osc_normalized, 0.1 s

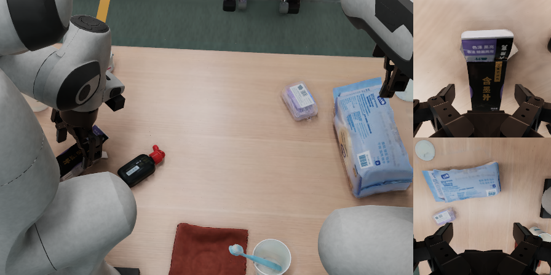R 329 -257 321, -1 -1 -100, -100 0 1, 85. L 306 334 46, -26 24 -94, -68 -73 0, 85. Camera -256 16 1006, 54 3 -84, 5 -100 0

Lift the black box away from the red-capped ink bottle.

[0.000, 0.000, 0.000, 0.000, 0.000, 0.000, -1.00, 0.033, -0.032, 0.120, 0.007, -0.002, -0.001, -1.00]
